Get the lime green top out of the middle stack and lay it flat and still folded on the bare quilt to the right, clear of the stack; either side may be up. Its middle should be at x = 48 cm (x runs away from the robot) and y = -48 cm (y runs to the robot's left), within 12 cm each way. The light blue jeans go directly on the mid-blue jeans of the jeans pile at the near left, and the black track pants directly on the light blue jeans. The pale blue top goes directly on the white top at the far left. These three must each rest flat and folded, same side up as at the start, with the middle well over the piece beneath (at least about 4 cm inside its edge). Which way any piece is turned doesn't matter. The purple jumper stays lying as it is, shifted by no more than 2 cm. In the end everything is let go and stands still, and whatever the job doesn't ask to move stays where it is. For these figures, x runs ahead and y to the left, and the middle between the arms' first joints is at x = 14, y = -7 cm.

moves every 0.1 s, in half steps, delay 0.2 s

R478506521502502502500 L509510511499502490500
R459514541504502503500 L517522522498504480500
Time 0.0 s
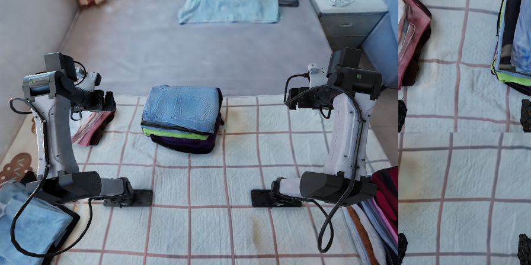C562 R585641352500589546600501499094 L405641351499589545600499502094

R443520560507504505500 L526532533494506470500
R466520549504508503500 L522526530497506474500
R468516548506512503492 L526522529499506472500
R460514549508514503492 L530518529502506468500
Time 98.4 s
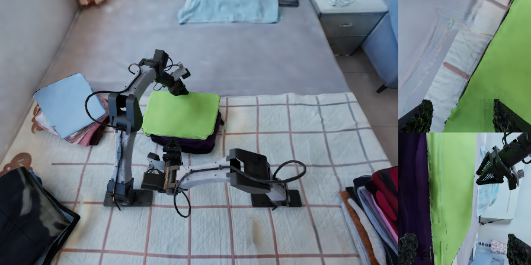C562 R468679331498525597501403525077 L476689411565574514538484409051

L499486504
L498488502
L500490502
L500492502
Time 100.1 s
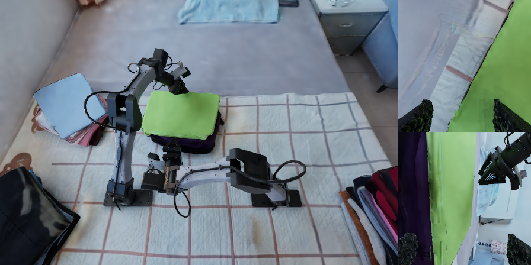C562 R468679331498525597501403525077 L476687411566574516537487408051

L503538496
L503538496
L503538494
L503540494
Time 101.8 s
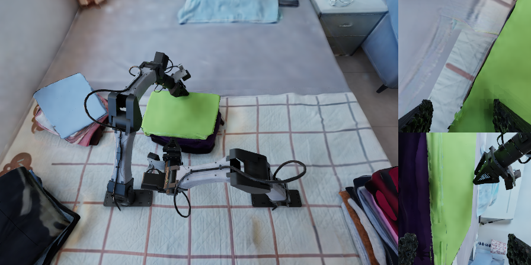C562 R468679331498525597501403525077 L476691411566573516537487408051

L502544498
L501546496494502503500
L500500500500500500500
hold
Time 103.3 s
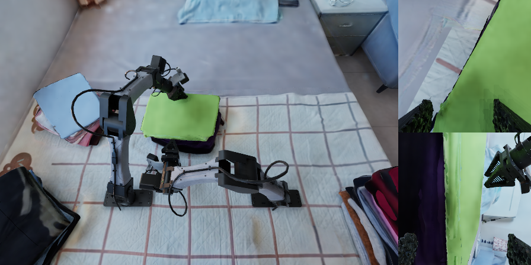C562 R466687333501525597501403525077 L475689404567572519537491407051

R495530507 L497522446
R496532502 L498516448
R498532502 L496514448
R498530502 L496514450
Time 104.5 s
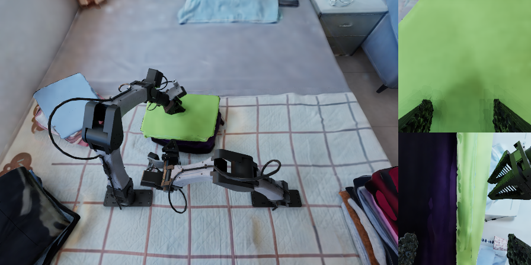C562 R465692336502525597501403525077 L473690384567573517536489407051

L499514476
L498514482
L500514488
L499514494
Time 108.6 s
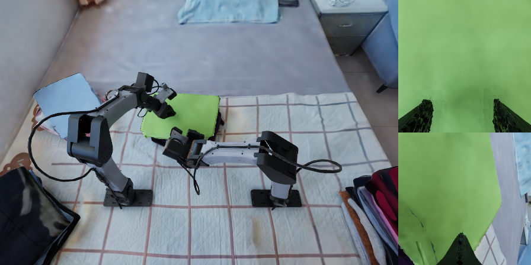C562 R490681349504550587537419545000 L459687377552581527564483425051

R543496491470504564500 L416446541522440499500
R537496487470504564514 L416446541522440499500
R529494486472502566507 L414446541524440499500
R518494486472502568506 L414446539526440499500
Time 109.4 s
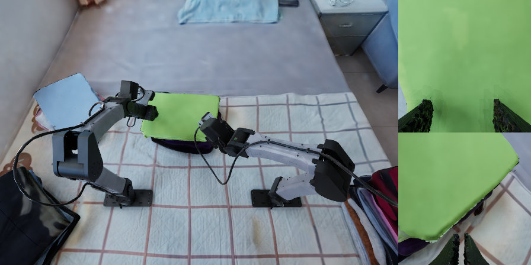C562 R511679350485568572575460553010 L436689375526585545595486471051

R486490482472496570512 L442488535513468504500
R478486483472496570518 L450490533511480505500
R474482483472494570512 L466488531511488505500
R472478485472492570519 L478478531514492502500
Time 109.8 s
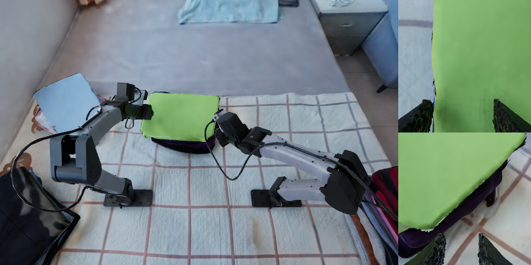C562 R517681349471572563584488552033 L430689375518585550598486489051

R468474488474492570513 L482472533516494502500
R467470490474490568519 L484470532516494502500
R465464492474490568513 L484468534516496500500
R464458499474488568516 L486468532516496500500
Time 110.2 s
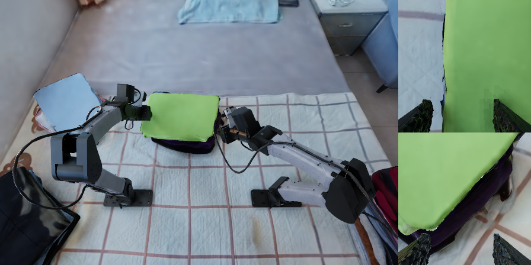C562 R519682350456571555587517547057 L429691375516586549599487491051

R464456501472488566510 L491470527514498500500
R466458504470486566509 L499474522512500500500
R467460510470484564505 L500478518508500501500
R470452520472484564500 L501480512506500499500
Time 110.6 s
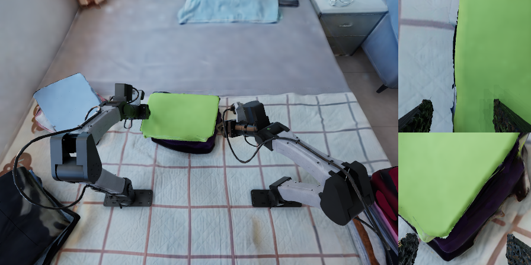C562 R519680352439565545579548538077 L427690377514584553599488493051

R473440526474484564500 L501486508
R478432535476484565500 L502494502
R483432538478484565500
R493440541476484564500
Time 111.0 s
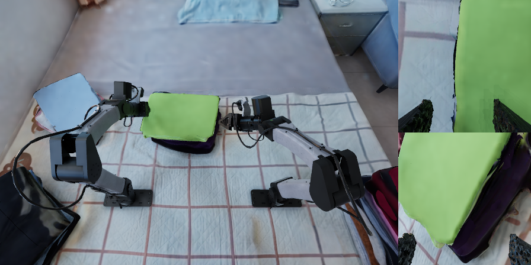C562 R521680358426557535566571523080 L427688379514582555599488493051

R499446542475482562500
R505452540477482559500
R504458530482482553500
R500460518486482548500
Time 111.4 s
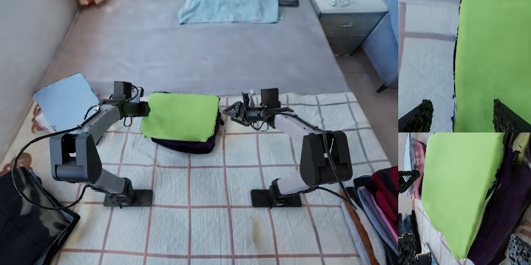C562 R524679367416546529550586510080 L427687380514582555599488493051

R493458507495482537500
R488466501498484531500 L501502496
R488472500499486524500 L501502496
R490482499499486522500
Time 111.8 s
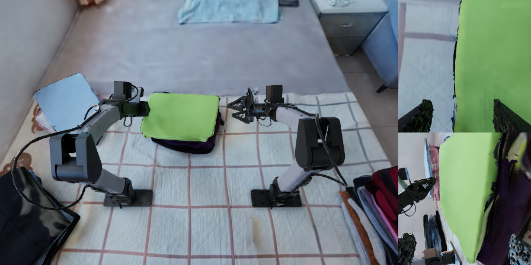C562 R527679372410535525536593500080 L427687380514582555599488493051

R492484501499488520500
R492484501500488518500
R492482501500488518500
R492482503500488518500
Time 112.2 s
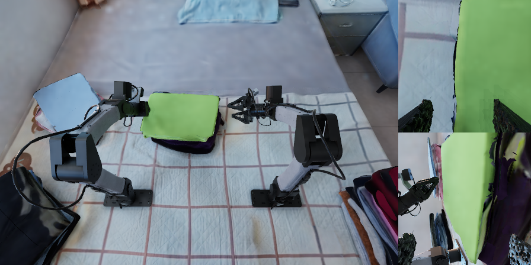C562 R527681372408533522533594495080 L427687380514582555599488493051

R492480499500488518500
R491478495502488516500
R489474491504488516500
R489472491504490516500
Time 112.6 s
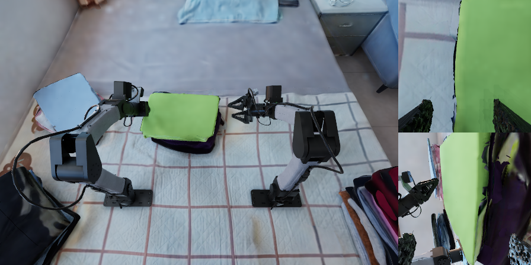C562 R528682374408532522531595493080 L427687380514582555599488493051

R489474489504490516500
R489474491504490516500
R491478489504490514500
R493484491503492510500
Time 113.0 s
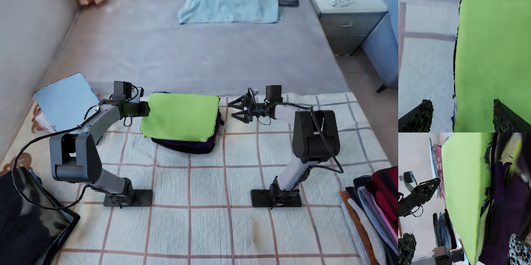C562 R527681374407530521530595494080 L427687380514582555599488493051

R495490493501494508500
R497494494500496504500
R498498496
hold
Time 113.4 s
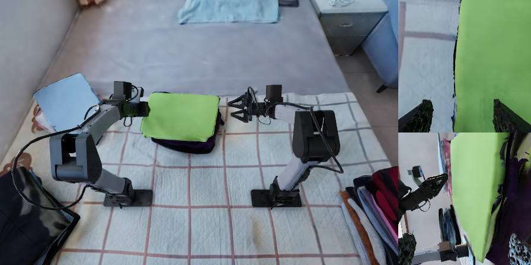C562 R527679373405525518525597496080 L427688379514582555599488493051

hold
hold
hold
hold
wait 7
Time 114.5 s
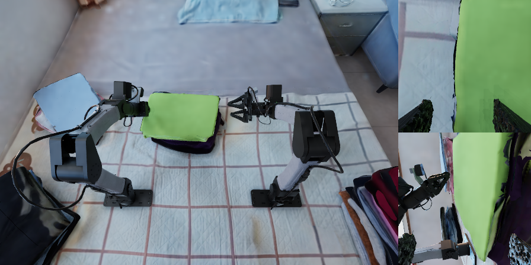C562 R526679373405525518524597496080 L427687379514582555599488493051

hold
hold
L494504499
L490508499500502500500
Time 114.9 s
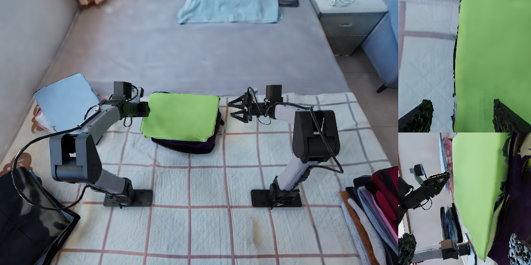C562 R526679373405525518524597496080 L427688379514582555599488493051

L490508499
L490510503
L495512505
L497510506504506501500
L500510512506506501500
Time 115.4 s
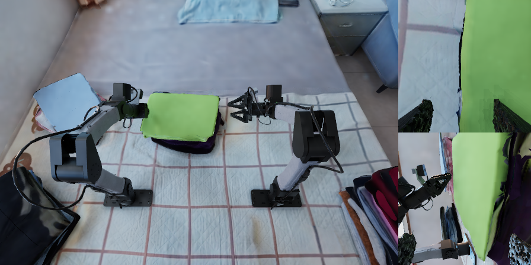C562 R526679373405525518524597496080 L426690378513584553599488494051

L500508516508506501500
L500508518508504499500
L500512516508504499500
L500500500500500500500
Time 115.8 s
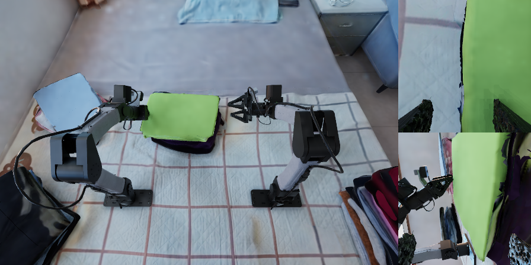C562 R526679373405525518525597496080 L425692377513584553599488494051

L500500500
hold
hold
hold
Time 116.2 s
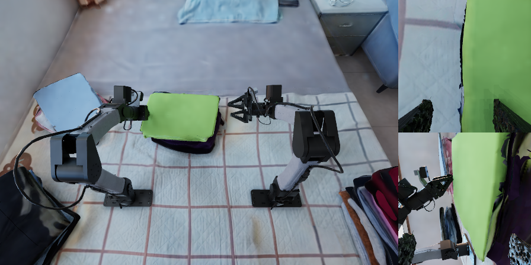C562 R526679373405525518525597496080 L425692377513583554599488494051

R496524499 L514502498
R489546495 L530502498
R485564492 L542502497
R480574486498504500500 L554502495
R472554489 L556502495
R468532498 L554502495
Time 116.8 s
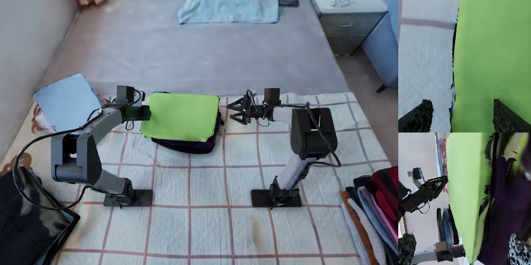C562 R525687372405526518525597495080 L429692377512583554599489494051

R476510503506502503500 L552502496
R486502502 L562504494
R496504497 L570504495497504494500
R499506494 L572504495497504492500
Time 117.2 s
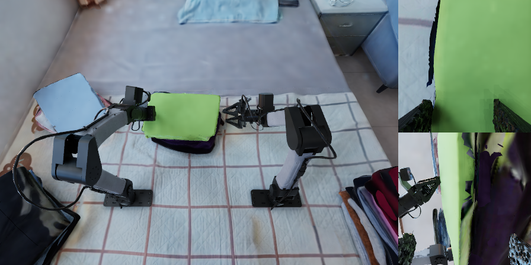C562 R522691373405525519525597497080 L435691376509583555600492496051

R499508490 L570506497497504492500
R499510488 L559506501497504494500
R499508492 L547504506
R498504496 L533504510
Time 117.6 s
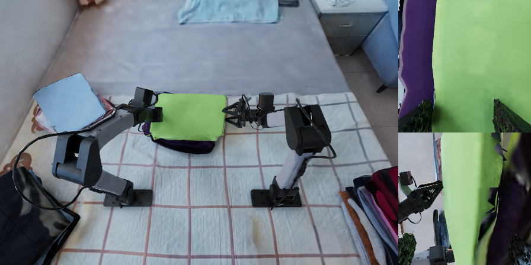C562 R522691373405525519524597497080 L443691374511583554599491494051

L532504510
L532504510
L535504510
L537504509
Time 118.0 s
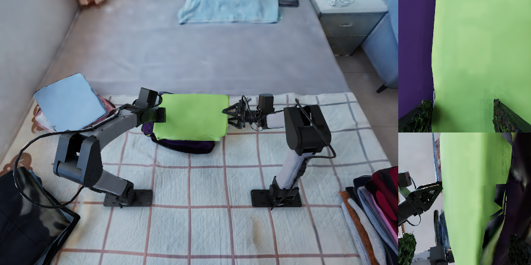C562 R521691372405524520524597496080 L446691374511583554599491495051

L537504509
L531504508
L527504509
L521504509
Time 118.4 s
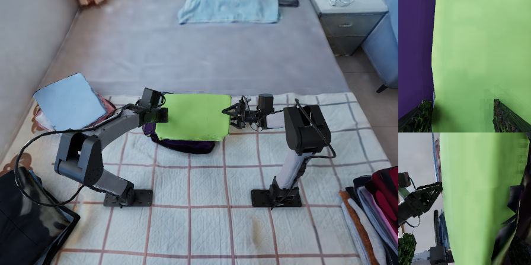C562 R521691372405524520524597496080 L448691373511583554599491495051

R500500498500500498460 L520504512
R500500498500500498460 L520504512
R500500498500500500460 L520504512
R500498498500498500460 L517504510
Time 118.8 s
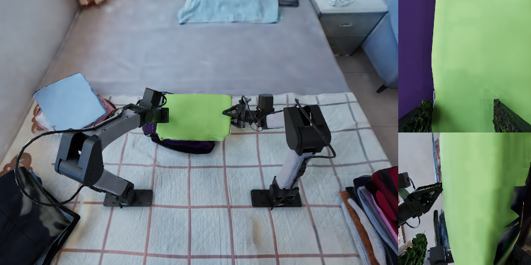C562 R521691372405525520524597496051 L449691373511584554599490495051

R500498498500498500469 L515504506
R500498498500498500487 L512504502
R500498500500500500488 L512502502
R500498500500500500488 L512500502
